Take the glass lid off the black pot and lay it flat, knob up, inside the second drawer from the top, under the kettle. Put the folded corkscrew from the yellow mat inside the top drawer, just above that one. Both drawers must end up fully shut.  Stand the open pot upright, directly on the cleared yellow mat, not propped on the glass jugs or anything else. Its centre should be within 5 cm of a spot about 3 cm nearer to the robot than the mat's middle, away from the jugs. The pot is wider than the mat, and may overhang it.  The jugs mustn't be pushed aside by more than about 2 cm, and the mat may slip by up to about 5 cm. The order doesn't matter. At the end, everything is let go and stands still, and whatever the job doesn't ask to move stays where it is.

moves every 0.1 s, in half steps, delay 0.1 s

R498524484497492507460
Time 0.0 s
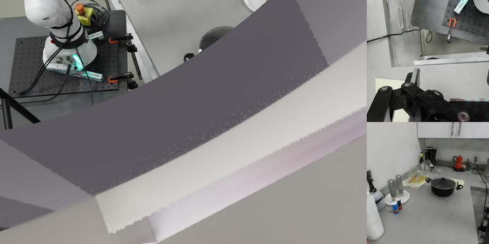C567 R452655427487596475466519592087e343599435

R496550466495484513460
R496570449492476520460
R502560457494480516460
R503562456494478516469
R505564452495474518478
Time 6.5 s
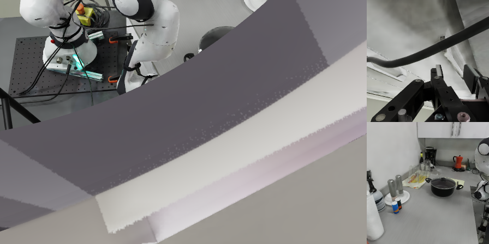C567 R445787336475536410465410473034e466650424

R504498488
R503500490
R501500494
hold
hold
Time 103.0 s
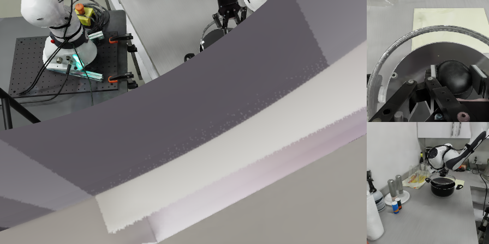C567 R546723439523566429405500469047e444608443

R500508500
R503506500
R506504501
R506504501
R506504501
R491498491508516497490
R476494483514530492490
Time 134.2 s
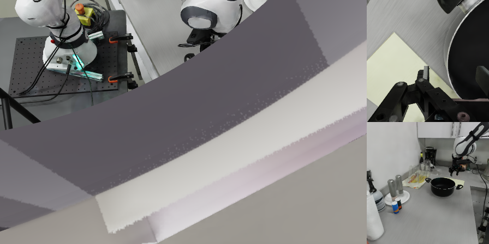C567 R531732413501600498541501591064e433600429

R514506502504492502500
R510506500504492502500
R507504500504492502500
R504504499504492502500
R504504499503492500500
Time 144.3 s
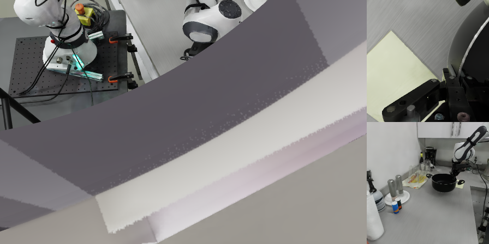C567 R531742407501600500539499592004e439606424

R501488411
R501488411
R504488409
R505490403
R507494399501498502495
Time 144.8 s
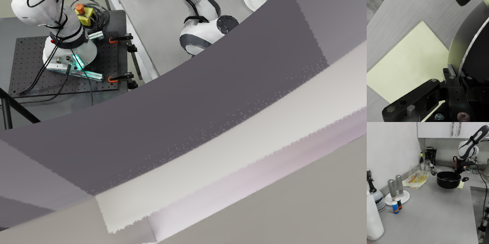C567 R530739390501600500539499592004e437606418

R509498398
R512502399
R516504398
R518506401
R523510401
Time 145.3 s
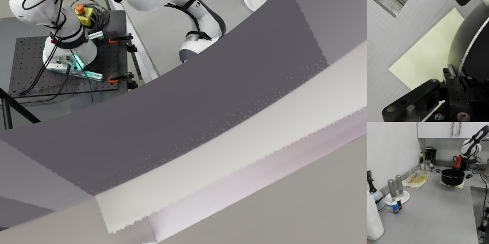C567 R529738371501600500540499592004e438609412

R526514398
R524516417
R526526423500498503495e536552472
R526536425e539558472
R524530447
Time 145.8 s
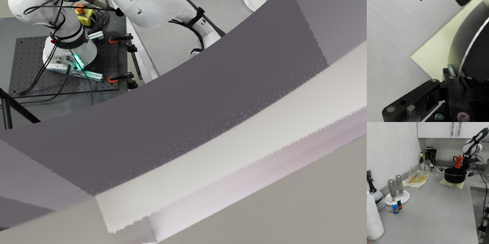C567 R531739356501600500541499591004e440615406

R521538453
R518542460
R515536470
R512538472
R512536475
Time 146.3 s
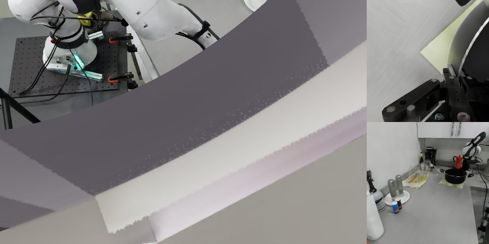C567 R533745350500600500541500591004e444621403

R510532476
R509530479
R509530481
R508528484
R507524485
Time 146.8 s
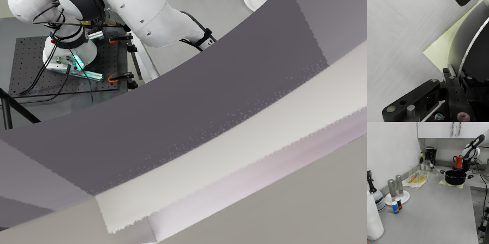C567 R534750349500600501541499591004e446624402

R507524485
R507524485
R507524485
R510520486
R510516486
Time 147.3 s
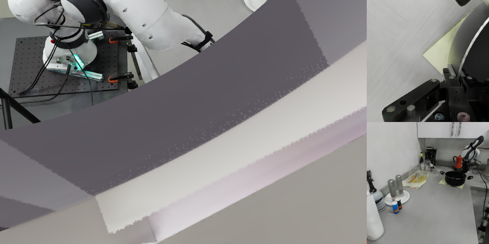C567 R533752349499600501541499591004e447626401

R510512486
R510510486
R508508487
R506508488
R504508492
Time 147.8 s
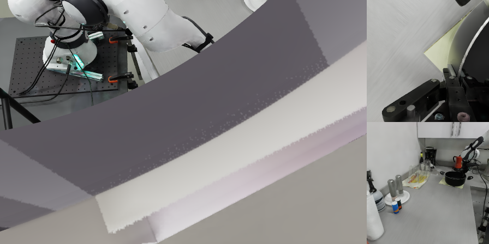C567 R534753348500600501540499592004e447627401

R502506496
R500506497
R499506498
R498504501
R498504501
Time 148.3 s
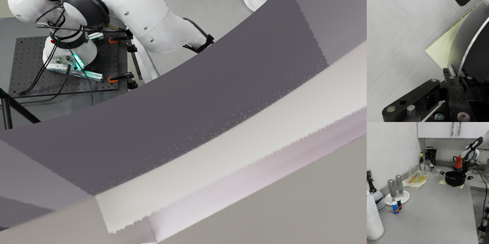C567 R535753347500600501539499592004e447628401

R498504501
R498504501
R498504501
R497504502500502500540
R497504502500502500540
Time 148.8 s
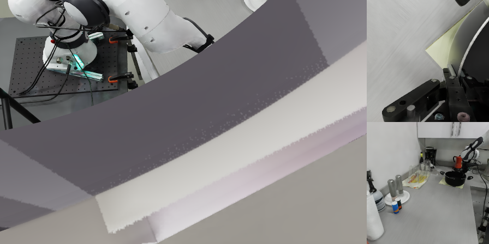C567 R535753347500600500539500592006e448628401

R497504502500502500539
R495504503501502502530
R495504503501502502521
R495504503501502502512
R495504503
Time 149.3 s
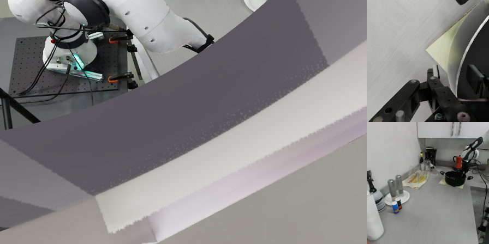C567 R535753347500600500539500592045e448628401

R497504502
R497502502
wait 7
R498478501
R500460500
R500426500
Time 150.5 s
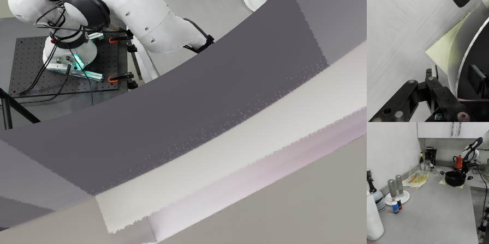C567 R535753347500600500540500592045e447627401

R500400500
R498376501
R497366502
R493362505
R495364506
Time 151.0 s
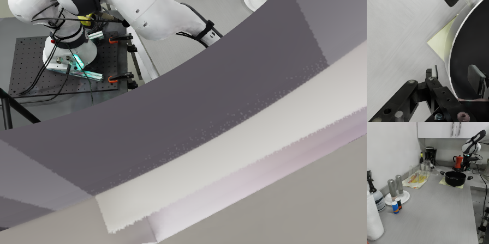C567 R535733346500600500540500592045e443620404

R495404506
R495446506
R496482505
R499500506
R499504506
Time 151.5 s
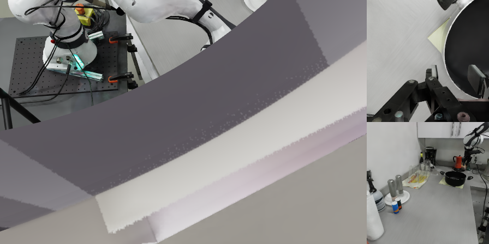C567 R535721346499600500540500592045e439614406

R499504506
R500502503
hold
hold
hold
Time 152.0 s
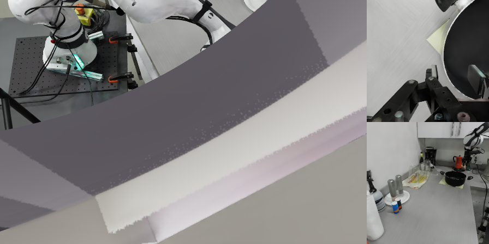C567 R534722347499600500540500592045e439614406

hold
hold
hold
hold
hold
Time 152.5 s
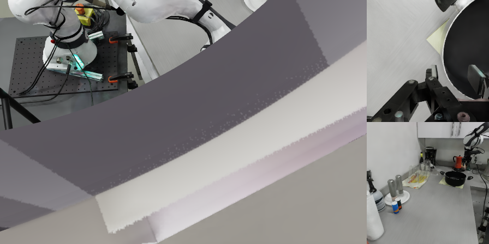C567 R535722347499600501540500592045e439614406

hold
hold
hold
hold
hold
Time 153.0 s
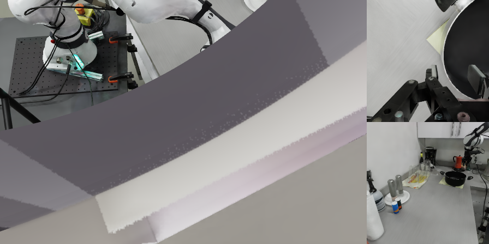C567 R534722347499600501540500592045e439614406

done
